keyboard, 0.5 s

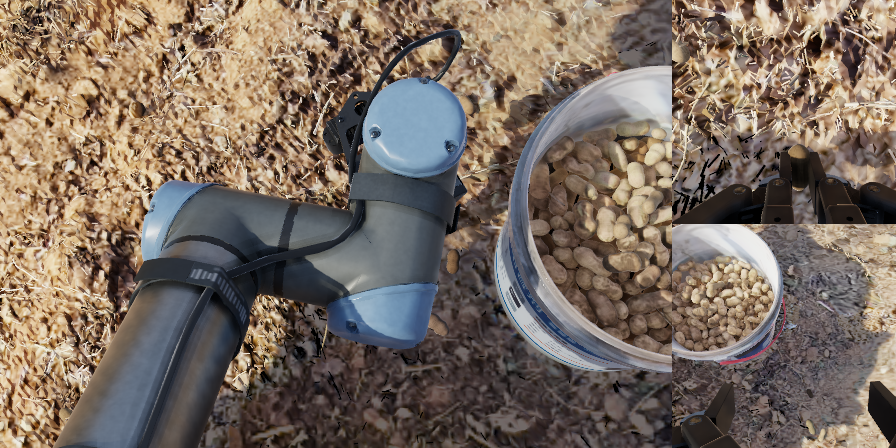R 395 500 6, 1 88 47, 100 -2 0, 88. L 32 892 228, 0 100 0, 88 0 48, 13. Camera 953, -4 97 26, 100 4 0

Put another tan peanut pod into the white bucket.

L> d10 r115 x1
